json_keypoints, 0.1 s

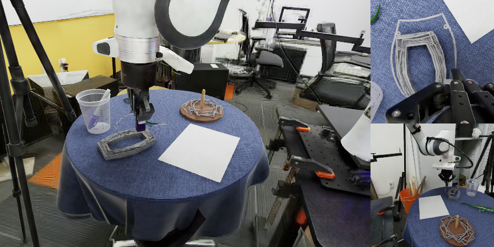R 599 127 88, 3 -2 -100, -63 77 -3, 2. Camera 413 556 378, 15 -84 -52, -98 -21 6
{"arm": {"points": [595.6, 129.3, 208.1, 606.2, 118.6, 88.5, 592.5, 135.4, 87.8]}}

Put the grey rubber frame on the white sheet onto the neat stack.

{"arm": {"points": [631.4, 138.2, 192.2, 637.9, 130.8, 72.2, 625.3, 146.3, 72.2]}}
